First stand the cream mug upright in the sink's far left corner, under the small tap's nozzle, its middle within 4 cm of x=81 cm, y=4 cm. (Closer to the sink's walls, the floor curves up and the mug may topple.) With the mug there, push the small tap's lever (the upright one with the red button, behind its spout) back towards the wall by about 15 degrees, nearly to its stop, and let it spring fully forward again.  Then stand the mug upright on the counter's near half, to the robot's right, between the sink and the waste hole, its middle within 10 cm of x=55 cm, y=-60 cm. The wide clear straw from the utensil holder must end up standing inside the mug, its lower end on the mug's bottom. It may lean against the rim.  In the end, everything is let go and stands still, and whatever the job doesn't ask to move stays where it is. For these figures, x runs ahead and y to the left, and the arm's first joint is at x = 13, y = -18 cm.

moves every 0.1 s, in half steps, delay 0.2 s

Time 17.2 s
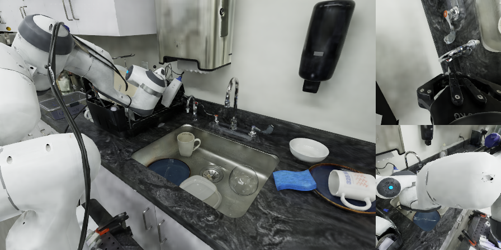C527 R496592508565552555448584483001e406518382

R496508505
hold
R504492498
R503492496
R503494496
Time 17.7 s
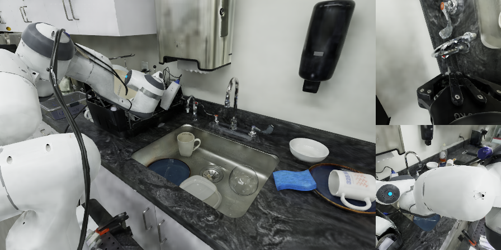C527 R493595511565551557449584482001e405523383

R500496496
R497496495
R497496495
R497496495
R497498495
R497500495
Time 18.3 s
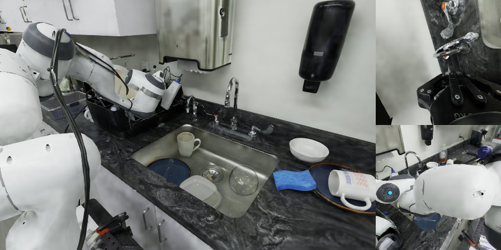C527 R494594511565551557449584483001e405522383

R499504494
R499504494
R499506494
R497504495
R497502495
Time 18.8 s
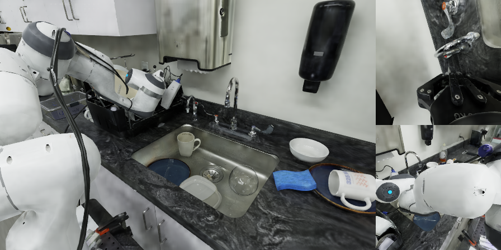C527 R494594511565551557449584483001e405522383

R496500497
hold
hold
hold
hold
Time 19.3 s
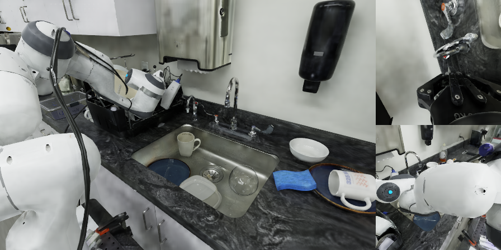C527 R494594510564551557449584482001e406522383

hold
R515512506
R526524511
R541536516
R553542526
R554538537
R553536544
R544530547503496496500
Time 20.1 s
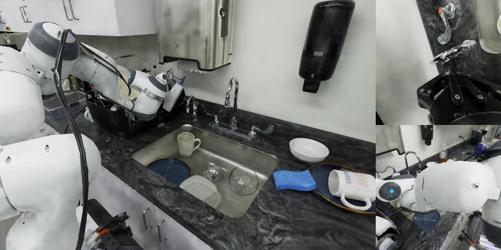C527 R499599509564553555447583482001e409523385

R537526546503496496500
R529520545503496496500
R526518543502496495500
R522518540502498495500
R519520540
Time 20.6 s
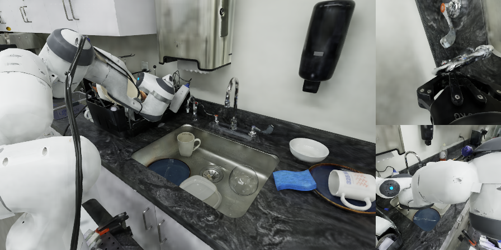C527 R504601514563553556447583481001e416526387

R518522538
R518522538
R517522532
R516520525
R515520519
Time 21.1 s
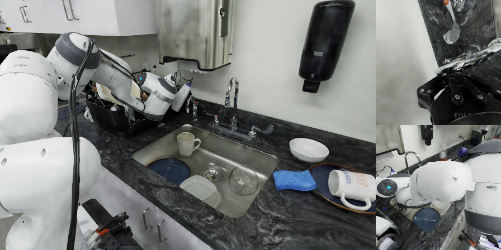C527 R505601517563553557447583482001e418528389

R513520516
R510522515
R510522515
R509518516
R507514512
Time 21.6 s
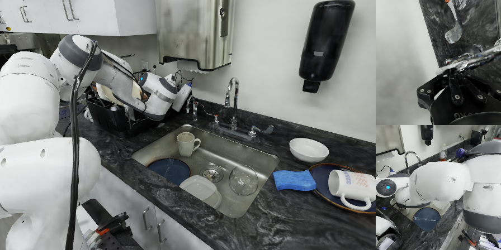C527 R507602518564553556448583481001e420529389

R505506509
R502500504
hold
hold
hold
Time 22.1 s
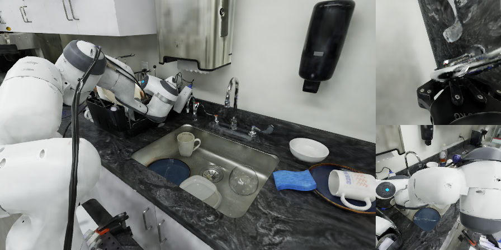C527 R507604520564552557449584481001e421533390

hold
hold
R496494489
R490492478
R477488467
R466486455
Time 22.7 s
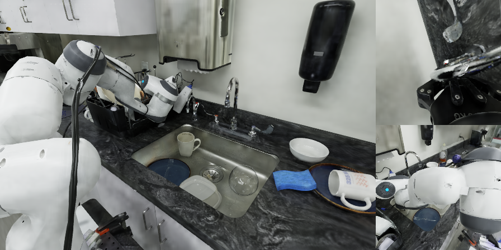C527 R507604520564552557448584482001e420532390

R445470446
R429454441
R410438426497498506500
R396426413492498511500
R388434383481494519514
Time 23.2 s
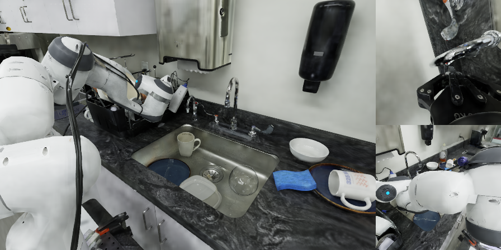C527 R500599516566550557451585482001e412527386

R387446356468492524500
R412486343452482533509
R434520342443474542500
R455548354440466549508
R473546371443460549510
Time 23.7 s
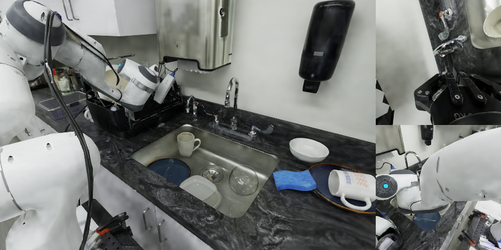C527 R486592499559565548442575469013e410507374

R483542386446460548517
R487546393448460547510
R483570402451462545515
R482590412455464543508
R486604437466470537508
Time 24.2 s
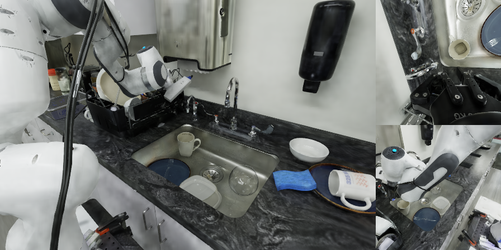C527 R488602481530591529432542439034e434492365

R491610459473476530500
R494604481483484523500
R494598494487488518500
R491576500492490514500
R490556503494492510500
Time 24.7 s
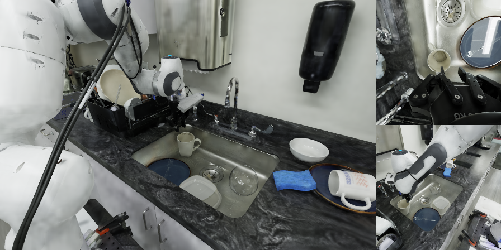C527 R489622468505599511434512426042e445496367

R490532503497492506500
R489514504499492503500
R488504502499492503500
R487500500499494503500
R487502498499494503500
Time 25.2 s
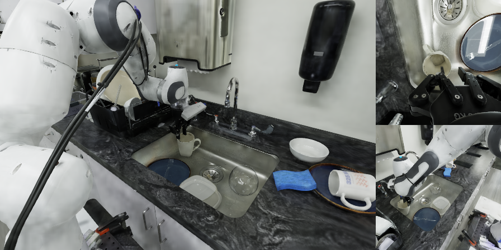C527 R490629469502600509435508425042e448501371

R489502497498494501500
R491504496
R494502497
R496502497
hold
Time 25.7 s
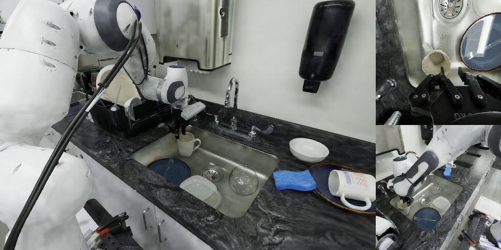C527 R488629469501600509436507423042e448501371

hold
hold
R501520497
R501538497
R502556499
R505568504
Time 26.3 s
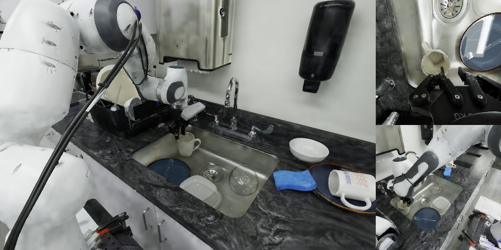C527 R488630468501600508437507423042e448501372

R506564511
R508554514
R507536517506500499500
R508522519506500499500
R508512519506500499500
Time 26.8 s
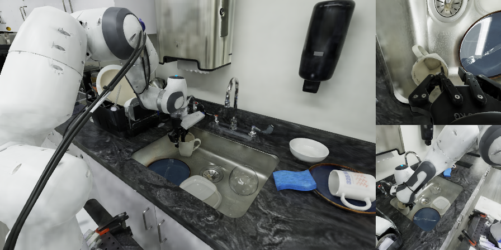C527 R487641466500600506437505423042e449506375

R508508519506500499500
R507506517506500499460
R507504517506502499460
R507502517506502499461
R504502516506502499471
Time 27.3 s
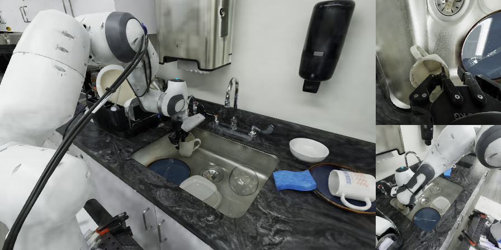C527 R488643467500600506437505422034e449508376

R503502514506502499480
R503502514506500499489
R505504509504500500493
R505506504502500499494
R505506504502500499494
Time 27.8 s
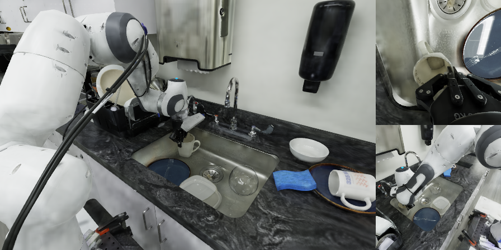C527 R488643468500600508437507423007e449508377

R504506503
R504506503
R504506503
R503506501
R503506501
R503506501
R503506501
R503506501
R503506501
R503506501
R503506501
R503506501
R501482497
R499460494
R494414485
R489366476
R493324449500502500494
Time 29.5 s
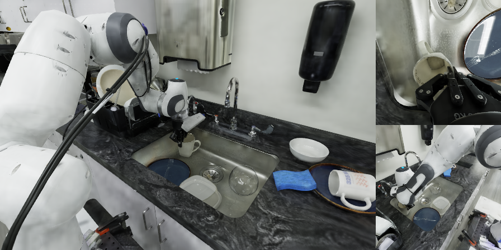C527 R488642469501600509437508423007e449506375

R498298417496506500494
R517312372493510499494
R533338339491516500494
R547376315488520500494
R555404304488522500494
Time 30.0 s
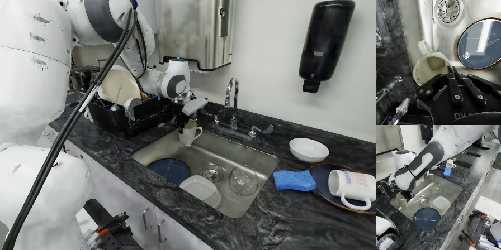C527 R491618464500599511434508425007e447495365

R558420302488522500494
R557424305488522500494
R556424310489522501494
R553422314492524502494
R554426315492524502494
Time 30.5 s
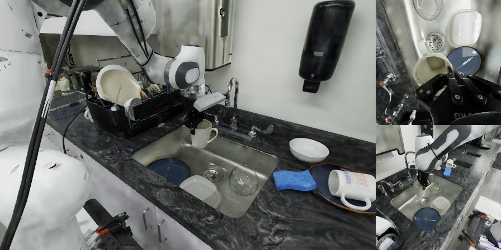C527 R508604431501600504424504435007e446481344

R554432315494524501494
R554442318494524501494
R554450320496524500494
R554460323498526501494
R555466324498526501494
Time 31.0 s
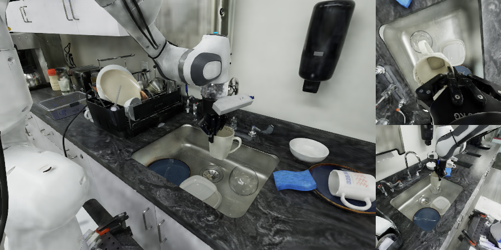C527 R524596400501600501414501448007e446476328

R556472326498524501494
R557476330498524501494e481492435
R558478334500524500494e484494445
R559480336500524500494
R557480346500522500494
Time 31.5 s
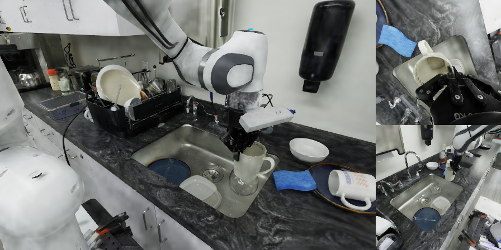C527 R540594369502600500406501465007e446475318

R556480356500522500494
R553480376500518500494
R552482390500518500494
R548488408500512500494
R544494421501508502494
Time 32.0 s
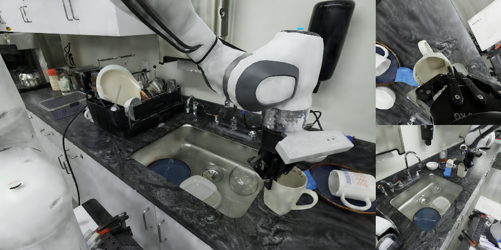C527 R553593341503600500402502478007e448475315

R539506433
R538514440
R528526460
R521534475
R512538489
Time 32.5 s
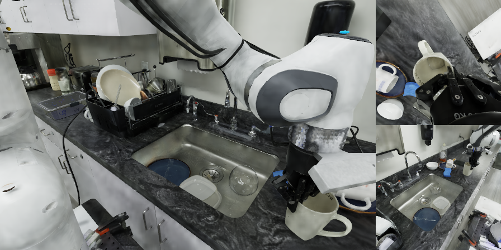C527 R559595328502600500402502481007e452476316

R507536496
R505526497
R502516499
R500510500
R501506502
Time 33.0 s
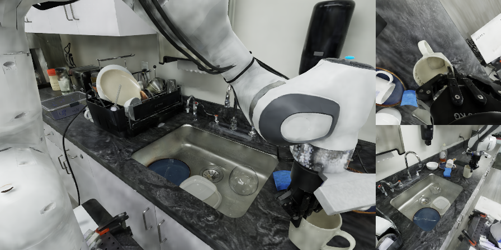C527 R561604326501600499402501481007e458478321

R499506503
R498506501
R496502502
R495500503
R494500501
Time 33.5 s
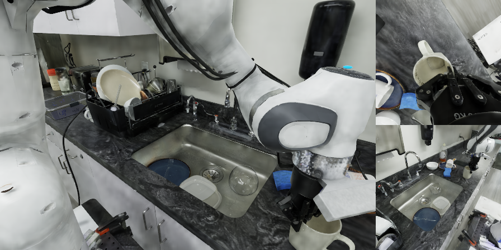C527 R562607326502600499402502481007e459479323

R494500501
R494500501
R494500501
R494500501
R494500501
R494500501
R494500501
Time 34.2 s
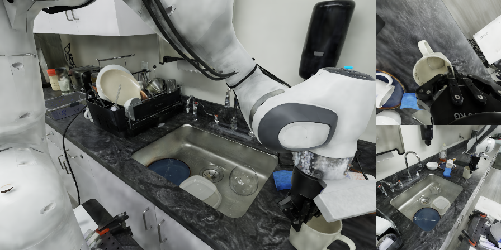C527 R562607326502600500402502482007e460479323

R492500502
R494500501500500500536
R492500502500500500536
R494500501500500500532
R496496502500498500523
R499492503500498500515
R500492504500498500506
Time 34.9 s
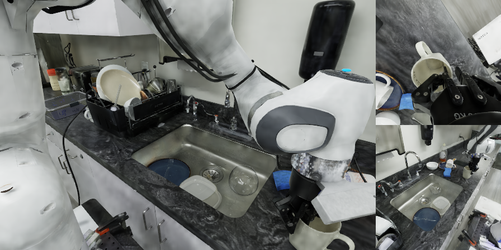C527 R561608326502600500402502482036e459479323

R499494503
R500496500
hold
hold
R498500496
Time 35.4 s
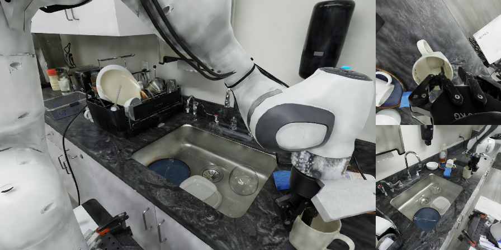C527 R561607327502600500402502481042e459478322

R498500496
hold
R498476496
R498452496
R495402503501502502500
R491362509
R459362545505510502500
R424378578511516503500
R390412608515518506500
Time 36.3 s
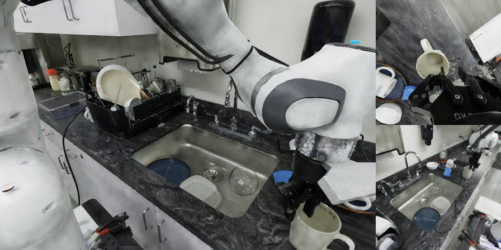C527 R560592328501600500402501480042e451476316

R371440623515520508500
R362458628514520508500
R360466627514520508500
R362466623514522508500
R362464623516522509500
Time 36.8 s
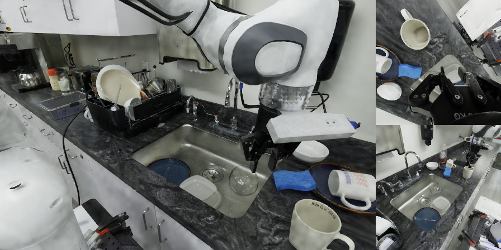C527 R539579351496599510401497489042e436474303

R363462625517524511500
R362462628520524512500
R362462628520524512500
R363464629520524512500
R365464628517524511500
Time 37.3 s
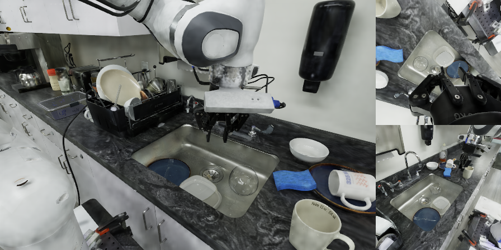C527 R514572374492598520400492499042e426475294

R369464631519524510500
R374466632519524510500
R374466632519524510500
R377468633519526510500
R377468633519526510500
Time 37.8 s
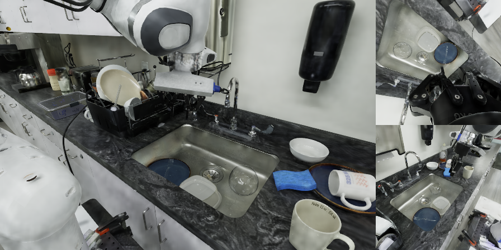C527 R488565399488594530401485508042e421476289

R377468633518526513500
R377468633518524513500
R379470634518524513500
R380470639517524514500
R381472645517524514500
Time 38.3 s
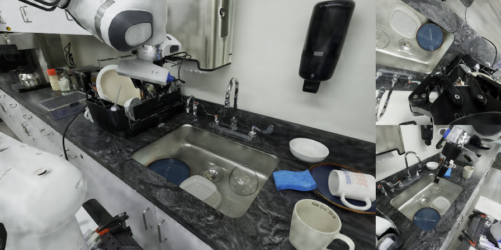C527 R463558422487590543404478516042e420476289

R382472651515524515500
R384482654513522516500
R385492656510520515500
R394510649508514514500
R403524639505512513500
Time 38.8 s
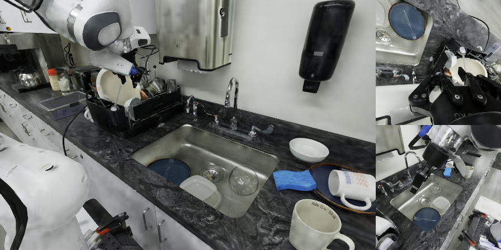C527 R439551444488584553407472524042e420475297

R421532623501508511500
R436534608500508509500
R456530590499506507500
R468524575500506504500
R483516557500506504500
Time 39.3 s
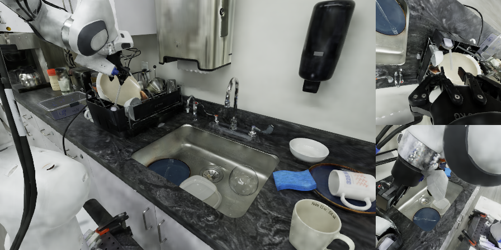C527 R423555461487583555409468526042e422473311

R493510542500506504500
R499506532500506504500
R501506527502506504500
R502506524502506504500
R502508524501506502500
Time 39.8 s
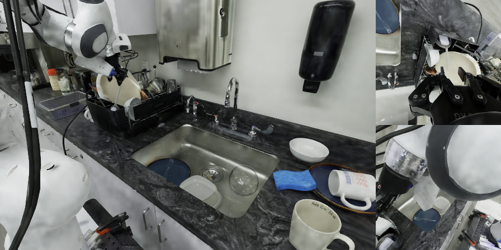C527 R421556465486583555409468526042e424473317

R503508521
R502506517
R501504511
R500500504
hold
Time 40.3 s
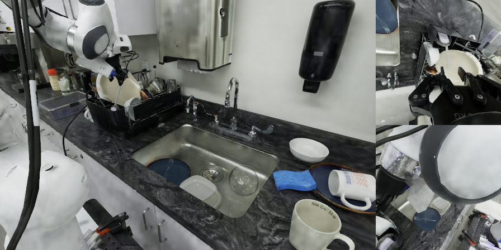C527 R421557467487582555410467528042e424473319

R498496496
R500498496
R500498496
R502498495
R502498495
R502498495
R502498495
R502498495
R502498495
R502500495
R502500495
R502502495
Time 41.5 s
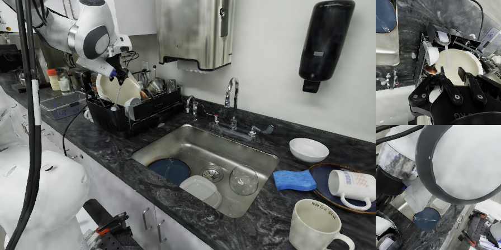C527 R421557468487582556410467528042e425473320

R502504495
R502504495
R500502496
hold
hold
hold
